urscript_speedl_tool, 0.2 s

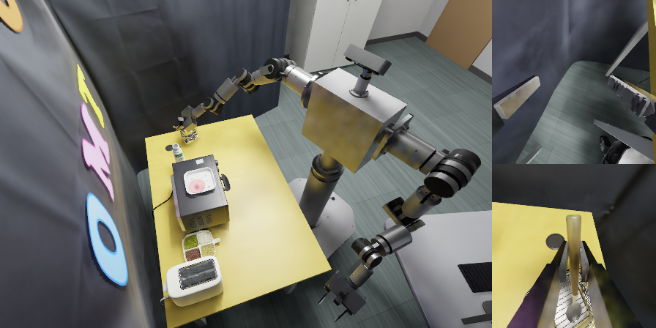R -448 1154 1199, -77 63 -9, -25 -16 96, 11. L 346 1212 173, -55 67 -50, -64 3 76, 78. Base. Camera 1283, 0 79 62, 100 0 0

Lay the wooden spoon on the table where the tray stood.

speedl(in_tool([0.095, -0.006, -0.002, 0.03, -0.01, -0.02]), a=5) # right
rq_move(255) # right
speedl(in_tool([0.001, 0.002, 0.001, 0.00, 0.00, 0.00]), a=5) # left
rq_move(1) # left
set_base([0.000, 0.000, -0.01])
